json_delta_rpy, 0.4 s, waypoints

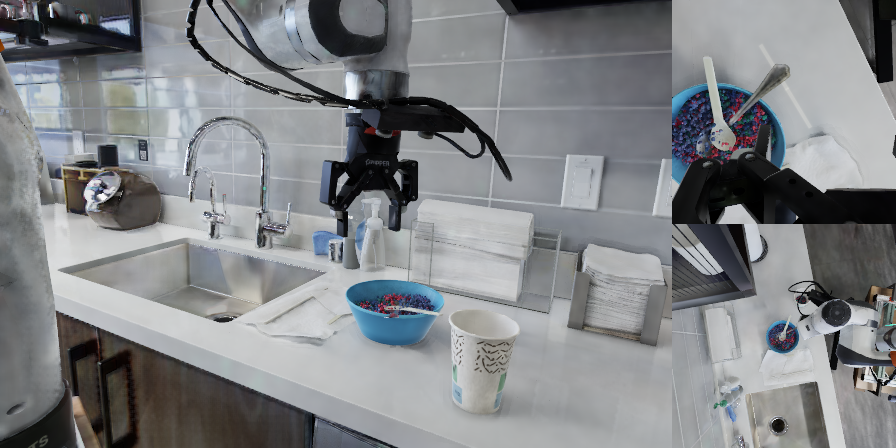R 443 28 212, 0 -1 -100, -98 19 0, 84. Camera 12 -418 358, 62 75 -21, 77 -63 3

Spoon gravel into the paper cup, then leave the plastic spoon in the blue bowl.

{"arm": {"position": {"x": 1.5, "y": 0.4, "z": -1.3}, "rotation": {"roll": 0.1, "pitch": 0.1, "yaw": -0.2}, "grip": 0.96}}
